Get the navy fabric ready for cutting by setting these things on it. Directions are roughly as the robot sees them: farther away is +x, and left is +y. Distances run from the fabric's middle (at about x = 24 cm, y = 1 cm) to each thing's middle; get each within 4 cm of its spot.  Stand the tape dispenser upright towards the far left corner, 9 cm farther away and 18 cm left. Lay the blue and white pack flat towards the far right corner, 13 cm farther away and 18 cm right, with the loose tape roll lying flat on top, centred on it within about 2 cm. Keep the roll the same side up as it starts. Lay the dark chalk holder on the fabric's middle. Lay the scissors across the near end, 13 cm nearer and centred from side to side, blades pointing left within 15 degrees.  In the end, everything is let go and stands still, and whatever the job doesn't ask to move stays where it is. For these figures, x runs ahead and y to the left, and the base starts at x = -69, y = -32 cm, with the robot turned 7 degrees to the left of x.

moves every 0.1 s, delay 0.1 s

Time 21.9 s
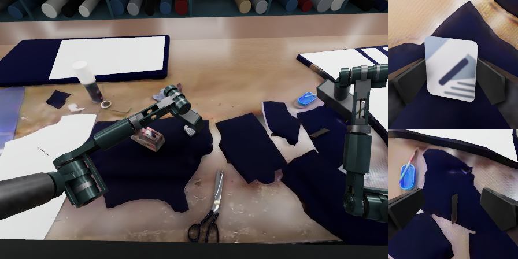C552 R645637376555579527544501410080e609626285 L500667384523594526575500434060e421610307 E500552

L500498500500500500521
L500498500500500500512
Le494495505
L498490501500499500500e491492507
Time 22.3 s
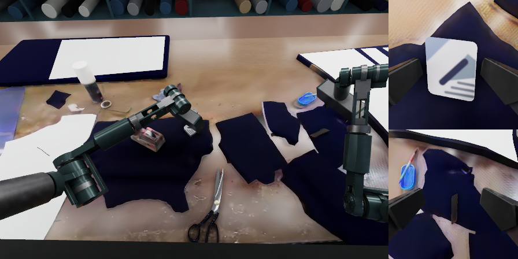C552 R645637376555579527544501410080e609626285 L501667383523594526575499434080e420609308 E500552

L494481503
L479481508501493499500
L463484513501487499500
L450490518501483499500
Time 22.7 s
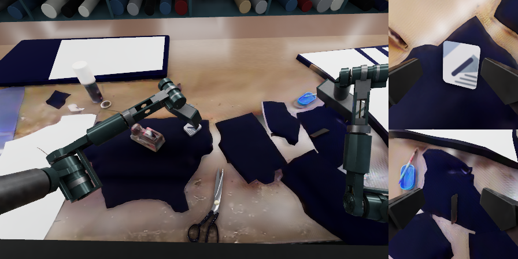C552 R645637376555579527544501410080e609626285 L491660387521593529582500442080e414609309 E500552

L443495520502480499500
L441498520502480499500
L442500520501480499500
L442500521501480499500
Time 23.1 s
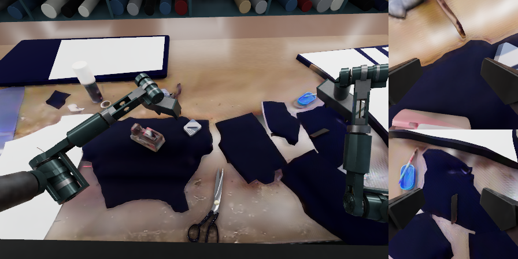C552 R645637376555579527544501410080e609626285 L466658397512592537595500470080e403611308 E500552

L442500521502481499500
L441500520502480500500
L442499520502480500500
L442499521502480500500
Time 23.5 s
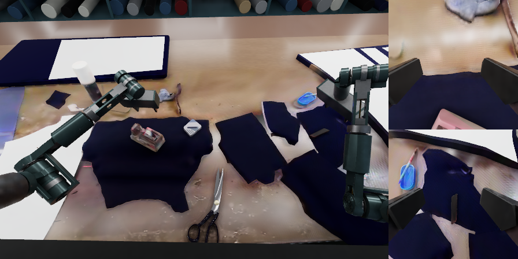C552 R645637376555579527544501410080e609626285 L444659405502591541600500497080e395612307 E500552

L442500520502480500500
L442499521502480500500
L442498521502480500500
L442499521502480500500
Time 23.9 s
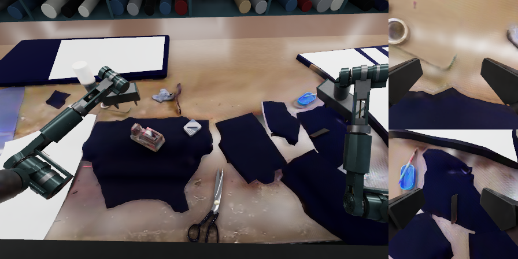C552 R645637376555579527544501410080e609626285 L418659415488590542596500528080e390609308 E500552

L443501521502480500500
L451503519502483501500
L459505516501486501500
L474508510501491500500
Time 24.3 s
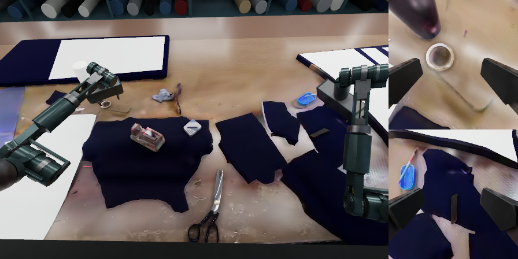C552 R645637376555579527544501410080e609626285 L394661423475589539585500553080e389603312 E500552

L486509506501495500500e506495504
L495505503
hold
L501497502
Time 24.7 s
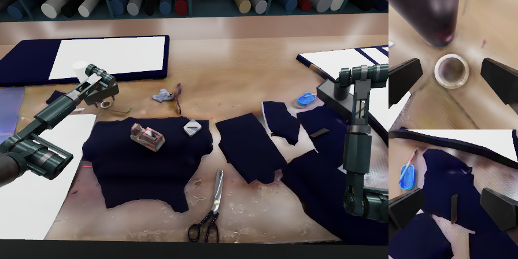C552 R645637376555579527544501410080e609626285 L388665425472588538581500559080e391601314 E500552

L500498501
hold
hold
hold
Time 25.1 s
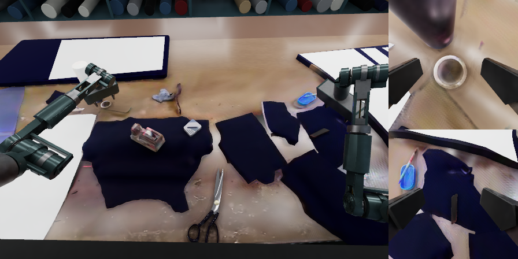C552 R645637376555579527544501410080e609626285 L388665426472588538581500559080e391601314 E500552

hold
L500504499
L500509498
L500509498
L500507498
L500503499
